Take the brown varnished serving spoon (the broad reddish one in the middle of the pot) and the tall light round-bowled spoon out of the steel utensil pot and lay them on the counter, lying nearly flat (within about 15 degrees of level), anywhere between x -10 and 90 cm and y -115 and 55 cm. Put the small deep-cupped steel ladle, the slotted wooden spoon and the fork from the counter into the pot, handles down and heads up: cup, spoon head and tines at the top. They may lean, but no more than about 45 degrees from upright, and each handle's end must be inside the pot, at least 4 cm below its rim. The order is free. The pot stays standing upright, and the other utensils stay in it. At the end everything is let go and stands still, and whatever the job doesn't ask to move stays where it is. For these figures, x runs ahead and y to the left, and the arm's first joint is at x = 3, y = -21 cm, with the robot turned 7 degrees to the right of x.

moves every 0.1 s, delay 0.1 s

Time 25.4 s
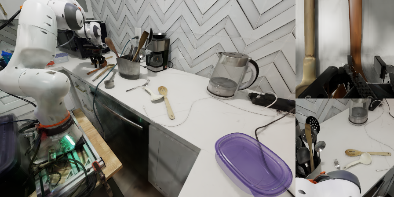C535 R388601508494595469402500521039e398502414

R500500497
hold
hold
hold
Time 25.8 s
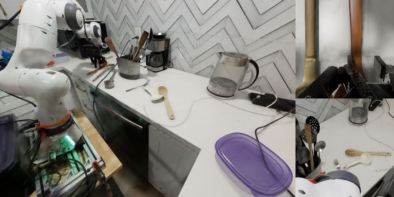C535 R388601508493595468402500521039e398502414

hold
hold
hold
hold
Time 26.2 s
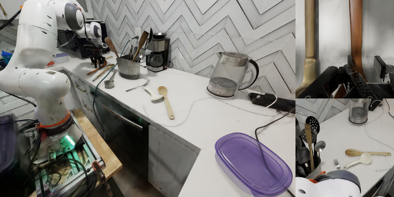C535 R388601508492595468402499521039e398502414

R499489501
R500478501
R500460500501503499500
R500445499501506498500
R500443488503516497500
R500447478505525495500
